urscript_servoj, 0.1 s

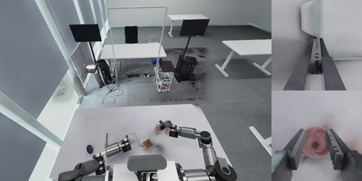R joints 162 -69 -19 76 48 -38 -126, 552 -248 128, 48 24 -84, 46 -89 0, 23. L joints -111 -106 161 -56 2 68 -86, 434 114 18, 32 -6 -94, 21 -97 14, 1. Camera -61 43 1345, 70 -3 -72, -5 -100 -1
servoj([2.8286, -1.2014, -0.3322, 1.3330, 0.8427, -0.6572, -2.2016]) # right
rq_move(179) # right
servoj([-1.9433, -1.8414, 2.8070, -0.9790, 0.0294, 1.1889, -1.5030]) # left
rq_move(252) # left

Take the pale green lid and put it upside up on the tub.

rq_move(183) # right
servoj([-1.9552, -1.8248, 2.8086, -1.0748, 0.0106, 1.2739, -1.4978]) # left
rq_move(255) # left
